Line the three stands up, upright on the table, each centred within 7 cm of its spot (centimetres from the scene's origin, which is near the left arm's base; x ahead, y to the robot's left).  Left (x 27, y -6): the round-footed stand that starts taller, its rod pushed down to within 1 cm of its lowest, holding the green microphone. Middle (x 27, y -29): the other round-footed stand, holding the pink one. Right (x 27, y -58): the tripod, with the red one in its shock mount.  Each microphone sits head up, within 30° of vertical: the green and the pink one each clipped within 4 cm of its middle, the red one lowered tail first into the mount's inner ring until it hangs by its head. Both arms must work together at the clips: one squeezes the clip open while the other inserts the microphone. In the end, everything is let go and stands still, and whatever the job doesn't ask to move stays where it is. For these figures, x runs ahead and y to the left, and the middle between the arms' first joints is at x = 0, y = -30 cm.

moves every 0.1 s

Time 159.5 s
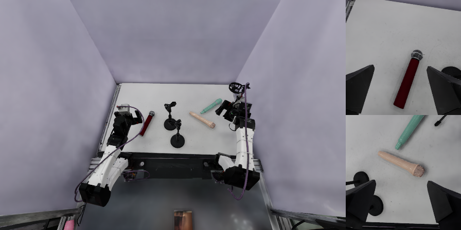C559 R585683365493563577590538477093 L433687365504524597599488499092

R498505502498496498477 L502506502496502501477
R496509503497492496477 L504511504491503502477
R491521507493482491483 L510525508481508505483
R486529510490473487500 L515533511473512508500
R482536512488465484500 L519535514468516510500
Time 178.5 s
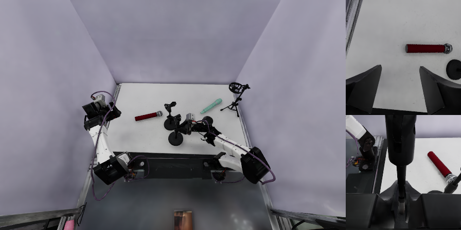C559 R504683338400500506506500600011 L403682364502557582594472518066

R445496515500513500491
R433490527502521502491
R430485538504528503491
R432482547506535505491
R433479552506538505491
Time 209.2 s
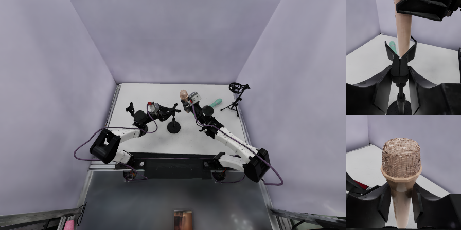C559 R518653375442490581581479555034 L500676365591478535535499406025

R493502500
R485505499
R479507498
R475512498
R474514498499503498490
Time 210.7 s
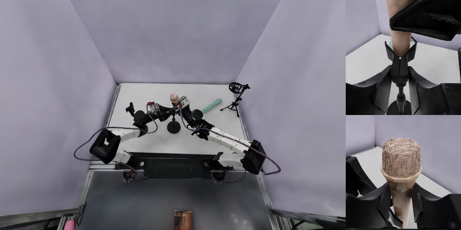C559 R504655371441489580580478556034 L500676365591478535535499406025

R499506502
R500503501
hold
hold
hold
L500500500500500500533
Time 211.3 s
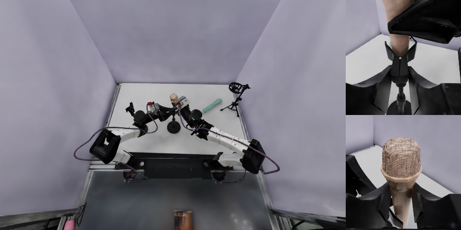C559 R504656371442490581581478555034 L500676365591478535535499406026

L499500500500500500533
L500500500500500500531
hold
hold
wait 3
R500500500500500500534 L494501499500500500509
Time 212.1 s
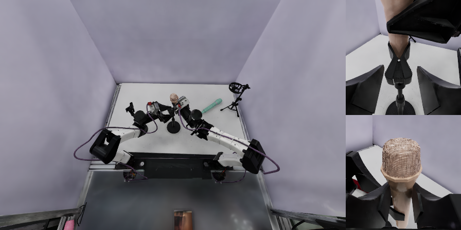C559 R504656371443489581581478554034 L500676365591478534535499406058

R500499500500500500534 L489502496500500500509
R500499500500500500532 L478505491500500501507
R501500499 L468502488
R506501492 L470496487503499502500
R511503485 L476494488504499503500
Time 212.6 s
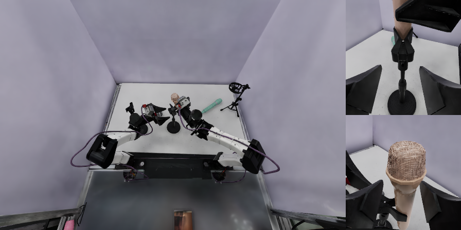C559 R504655371442489581581478554067 L491678363591480537537499407066

R522506473500500500494 L487495490503498507500
R531511465499501499494 L490501494501497510500
R546517470497505499495 L491506498499495513500
R557523478495508499500 L491508501499494515500
R570533497492514499500 L490506503499492516500
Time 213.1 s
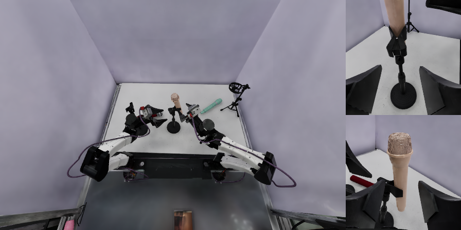C559 R518653358443482580582480554061 L487677358592488538539505408066

R577541512490517499500 L490500505501491517500
R580544526488519499500 L488498504502489520500
R576547529487518500500 L487499504502487523500
R571547529487514500500 L486502504501485530500
R567546527488511502500 L485506506500484535500
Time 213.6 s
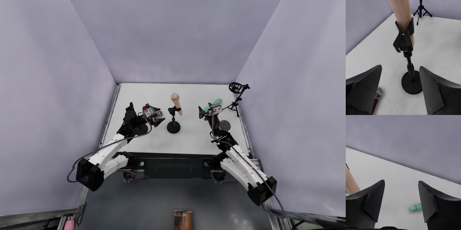C559 R553660367471484595595485526061 L484674359587506548547518414066

R566545527489509502500 L480511520495485540500
R564543526490507504500 L474516531491487543500
R562538526492505505500 L465526548483492544500
R562535526494504505500 L459532554477498543500
R562531526496503505500 L454547551473502543500
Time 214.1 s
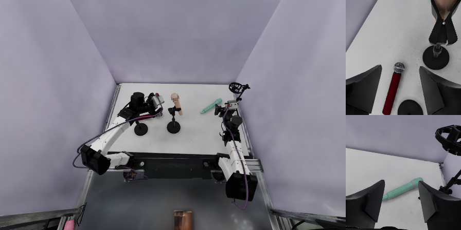C559 R581672378490494599599490509061 L479675373571544555547529417066

R562527525498503505500 L455552540472506541500
R563524525499503505500 L464564523470509540500
R565518526500504505500 L467571515470509540500
R565507529503504504500 L471576509470508539500
R566501532504504503500 L472578507471507539500
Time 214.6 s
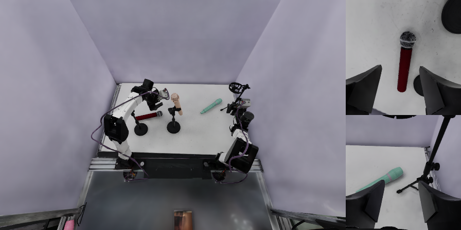C559 R609688388501503600600498499061 L468698392542585530532517407066

R554501528503503502500 L475573504473506536500
R545501523502502502500 L480565501475506533500
R526499514 L486542495481505525500
R514497507 L489521492487505517500
R506498502 L491502489492504511500
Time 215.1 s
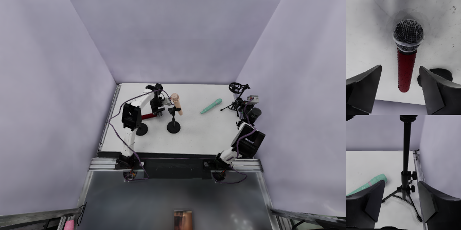C559 R626690397505501600600499495061 L462725396511599502526500403066

R504498500 L493492492496503506500
R504499500 L496492493497503504500
R505500499 L498495492496503503500
R505501499 L498496492496503503500
R505501500 L499496493496503503500
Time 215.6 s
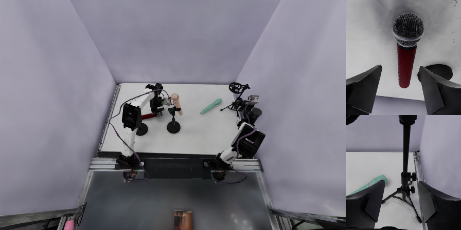C559 R626689397504500600600499496061 L461723396507600501525500403066

R503502500 L499497494497503502500
R501502500 L500499494497502502500
L499501495
L499501497
hold
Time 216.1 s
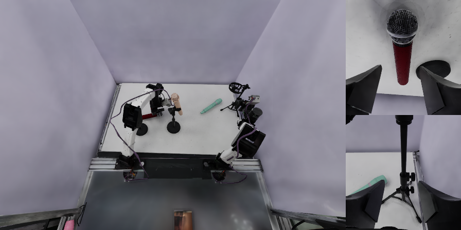C559 R627689397505500600600500495061 L460723394505600498523497403066

hold
L501500502
L501500502
L501500502
L501500502
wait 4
R501499504 L501504501
R501498508 L501507500
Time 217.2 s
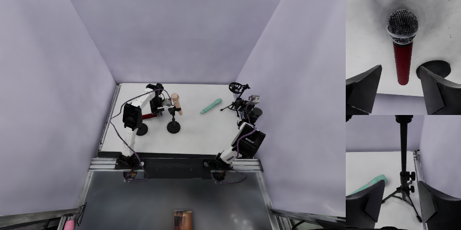C559 R627689397505501600600501495061 L461723394505600498523497403066

R503497517500498500500 L503516499
R504497525 L504526497
R503499531 L503535494
R499501534499498500500 L503539495
R496501533 L502536497
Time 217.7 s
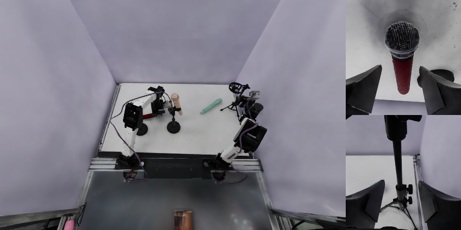C559 R629688406502501600600501498061 L462731394505600499522498402066

R498501530 L502532498
R500501520 L501523498
R500502513 L501516497
R500502506500501500460 L500510496
R499500504500501499460 L499508494
